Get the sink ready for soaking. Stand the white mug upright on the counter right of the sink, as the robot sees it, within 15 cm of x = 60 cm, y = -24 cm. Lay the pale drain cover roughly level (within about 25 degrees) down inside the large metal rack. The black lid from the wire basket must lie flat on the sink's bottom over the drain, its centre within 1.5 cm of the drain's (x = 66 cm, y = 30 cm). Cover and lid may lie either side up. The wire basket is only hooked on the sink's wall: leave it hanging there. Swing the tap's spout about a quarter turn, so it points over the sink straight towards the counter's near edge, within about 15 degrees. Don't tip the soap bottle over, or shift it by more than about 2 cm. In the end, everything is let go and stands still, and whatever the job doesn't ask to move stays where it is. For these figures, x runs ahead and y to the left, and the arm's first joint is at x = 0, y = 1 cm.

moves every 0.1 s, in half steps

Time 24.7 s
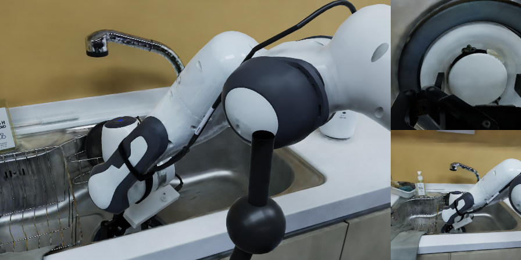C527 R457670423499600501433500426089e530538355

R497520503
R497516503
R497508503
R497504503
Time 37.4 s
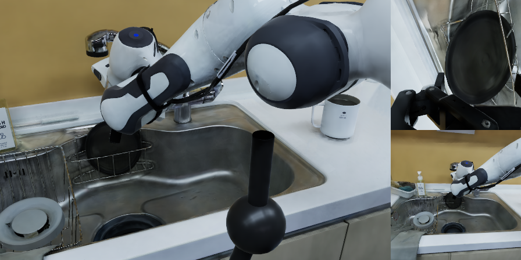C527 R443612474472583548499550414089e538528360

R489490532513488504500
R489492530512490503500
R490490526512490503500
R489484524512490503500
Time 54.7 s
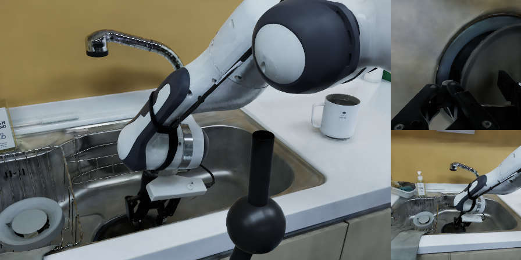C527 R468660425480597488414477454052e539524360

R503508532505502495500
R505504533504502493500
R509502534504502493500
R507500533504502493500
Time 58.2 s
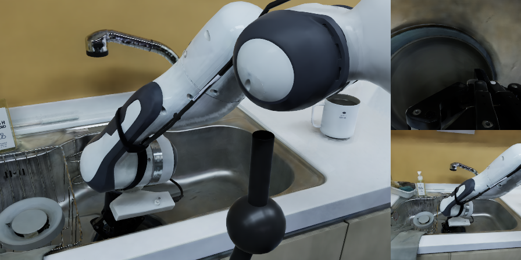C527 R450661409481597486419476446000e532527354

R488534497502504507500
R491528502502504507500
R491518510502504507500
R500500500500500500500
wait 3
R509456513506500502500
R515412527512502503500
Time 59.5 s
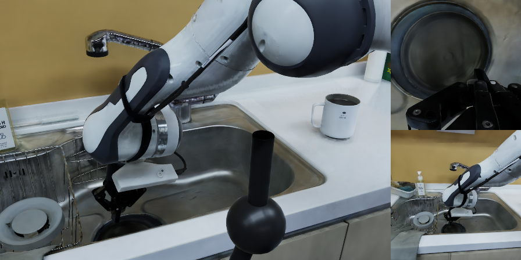C527 R450644418478597494419478445000e536516352

R549342524524504505500
R548346522524504505500
R547348524524504505500
R545348523525504507500
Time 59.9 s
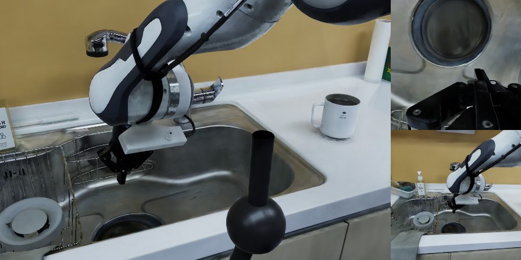C527 R455621425476597505419483444000e542501346

R545348525525504507500
R543350525523504507500
R543350525523504507500
R540350526523502507500
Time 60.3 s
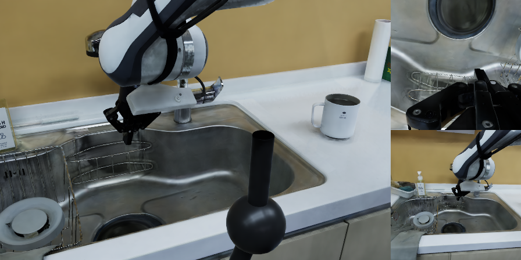C527 R459598432473595517418487444000e549490340

R538352527523502507500
R535354531523502507500
R533358536521502506500
R530362540521502506500
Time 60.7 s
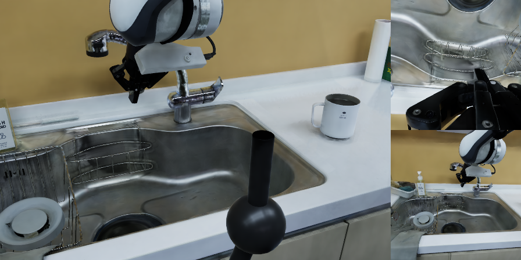C527 R464573440470591530418491444000e556482334

R528366549519502505500
R523366558519502505500
R515370571519502505500
R511372580519502505500
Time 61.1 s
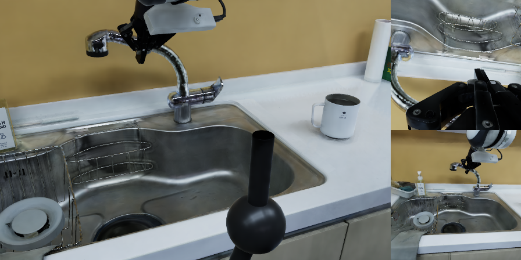C527 R467555448468587538417494445000e560479331

R505378591519500505500
R503382601520500504500
R497396613520498504500
R489410626520498502500
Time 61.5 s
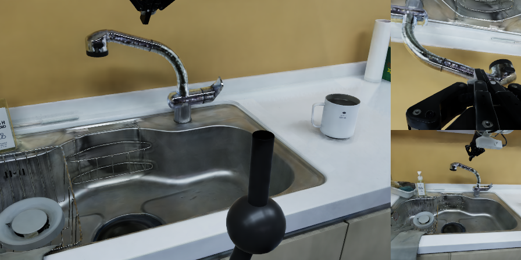C527 R470534462466581548415496447000e560481334

R475460624516496501500
R461504616513496499500
R456532598510496501500
R449554585506494502500
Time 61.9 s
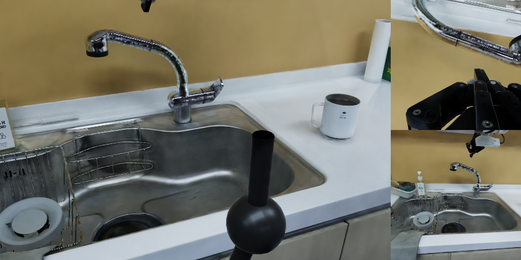C527 R468531475467578553415500448000e555487342

R447564576503494503500
R452556565503494503500
R453556562503494505500
R456554560503494505500
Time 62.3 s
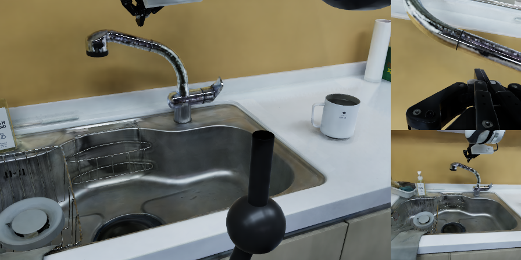C527 R463541483469578554415501448000e549497349

R456554558503494505500
R458558559501494504500
R470548533498492506500
R481538509498490506500
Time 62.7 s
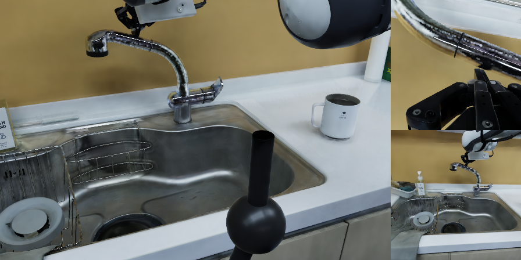C527 R459551490469578554415502448000e546507356

R499526473493484502500
R510518444490478499500
R525522418483470493500
R540526397478464490500
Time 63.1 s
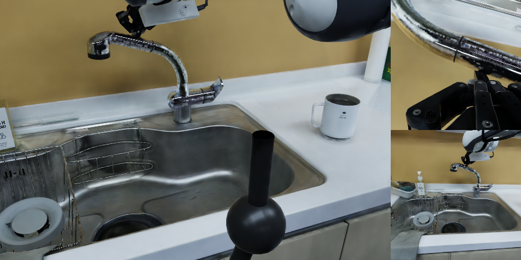C527 R459552486466580550419503441000e547505355

R540526401478468490500
R556526399475466487500
R568528399473464484500
R564526412477468485500
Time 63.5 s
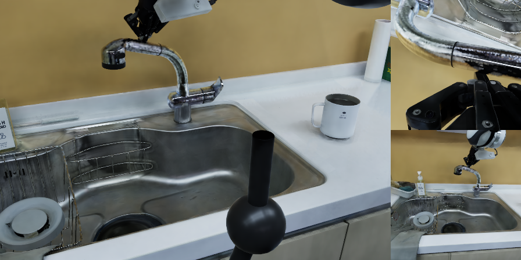C527 R464553478466586539427502432000e552498352

R577526418477468485500
R586528425480466484500
R579526435481470486500
R589526444482468484500
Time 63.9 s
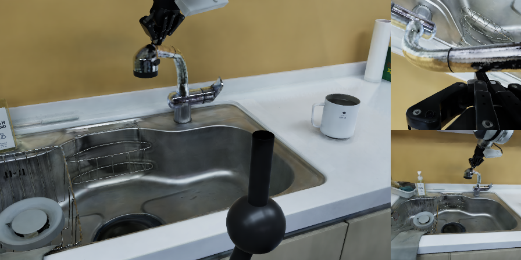C527 R475555469470592527437502422000e557492349

R597526451482466482500
R584526459483472487500
R582524467484474489500
R580522475488476490500
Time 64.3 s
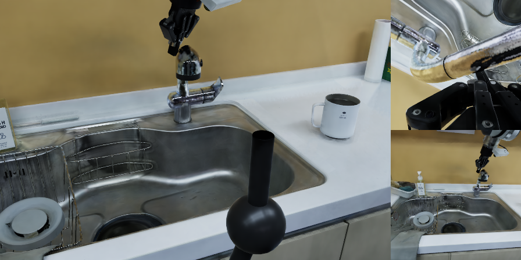C527 R486556466475595517447502415000e560490349

R574518480490480493500
R569516484491484493500
R541510480494488498500
R515504475496490499500
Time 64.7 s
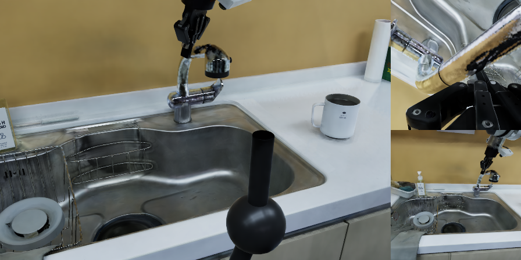C527 R492558466478597513451501413000e562490350

R497500472498492501500
R489498472498492501500
R484494475499492502500
R482492476499494502500
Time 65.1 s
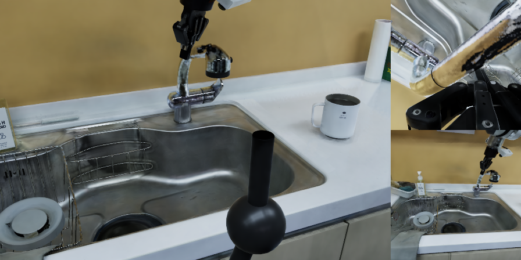C527 R491558464478597511453500412000e562489349

R482492476
R481490478
R483490481
R488492484
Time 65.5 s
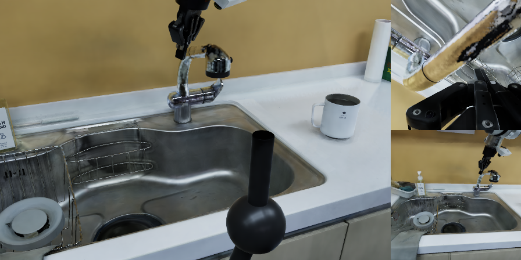C527 R489558462478597511454500411000e562489349

R494494486
R497494489
R499494489
R499494489
R499494489
R499496489
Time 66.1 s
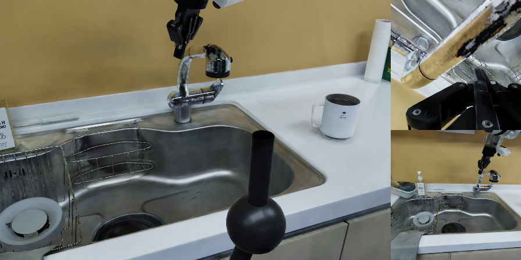C527 R488557461478597511454500411000e562489348

R500498492
R501500496
hold
R503502503
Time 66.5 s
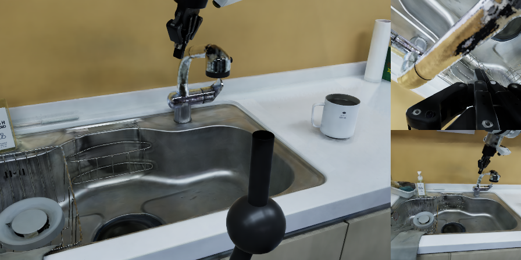C527 R488556460478597511455499411000e562488347

R501502504
R500502506
R496500505
R496500505
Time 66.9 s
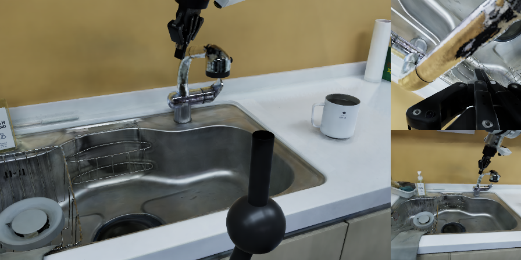C527 R489557460477597510454499411000e563488348

R496500505
R497500503
hold
hold
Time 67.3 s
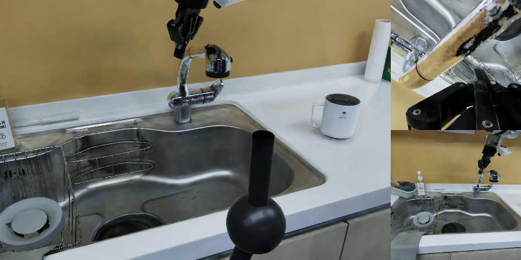C527 R488556460477597511454499411000e563488347

hold
R493478473500500500540
R486454446500500500540
R483432420500500500540
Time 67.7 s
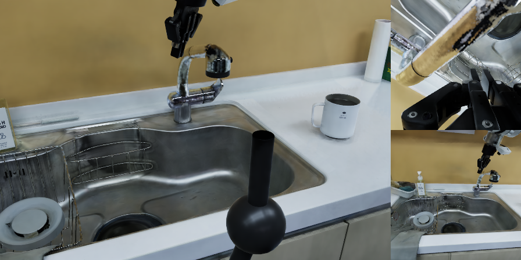C527 R487554458476597511455499411016e563486345

R483418399501500498540
R485416390499500498540
R491420385497500497540
R502446413497502497540
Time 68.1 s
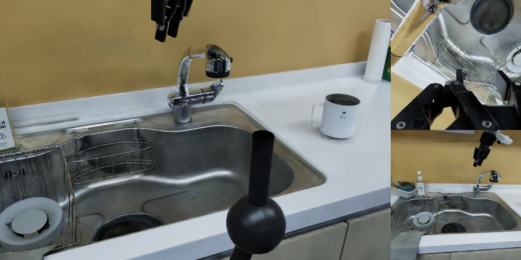C527 R482541445475596513455501411051e566480337

R510472444495502496540
R515494469495502496534
R515506485495502496525
R511508491495502496516
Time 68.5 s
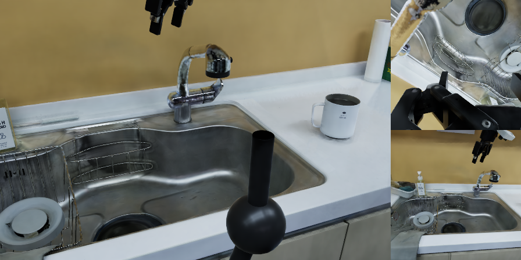C527 R483539440476596513455501411085e568477333

R510504493497502497508
R508500494
R505496495
R504496495
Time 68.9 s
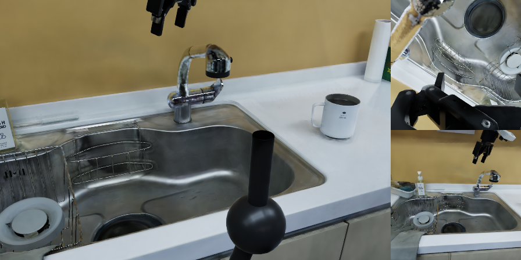C527 R484540440477597512454500411089e568477333

R499496496
hold
hold
hold
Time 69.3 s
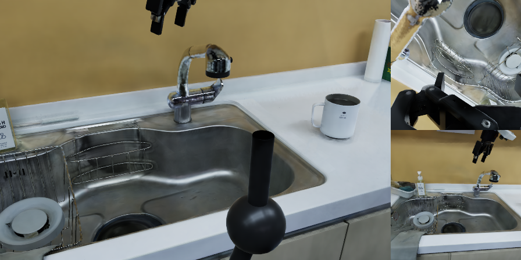C527 R484539439477597512454500411089e568477332

hold
hold
hold
hold
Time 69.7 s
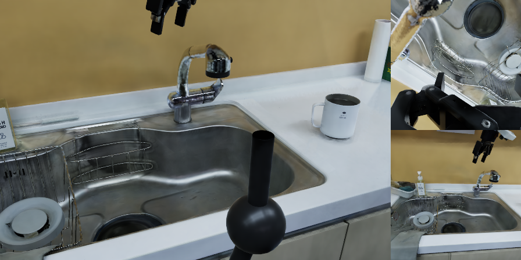C527 R484539439477597512454500411089e568477332

hold
hold
hold
hold
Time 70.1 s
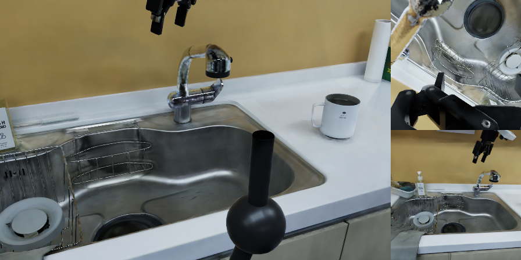C527 R484539439477597512454500411089e568477332

hold
hold
hold
hold
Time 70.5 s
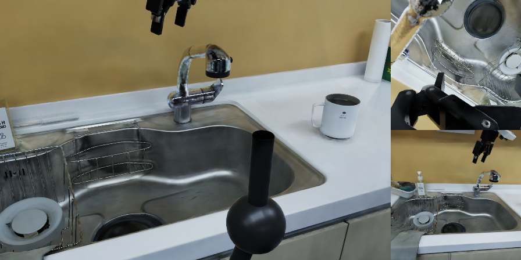C527 R484539439477597512454500411089e568477332

done
